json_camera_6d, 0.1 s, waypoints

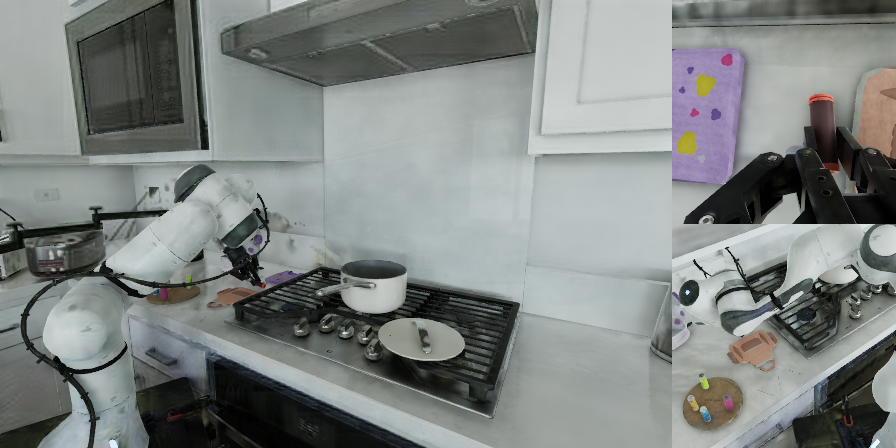R -307 217 1304, 55 82 13, -42 41 -81, 19. Camera 465, -1 -99 -17
{"arm": {"position": [-0.307, 0.217, 1.304], "rotation": [0.720, -0.393, -0.573, -0.421, 0.409, -0.810], "gripper": 0.019}}

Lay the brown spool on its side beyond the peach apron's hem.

{"arm": {"position": [-0.293, 0.221, 1.318], "rotation": [0.680, -0.592, -0.432, -0.406, 0.187, -0.895], "gripper": 0.000}}
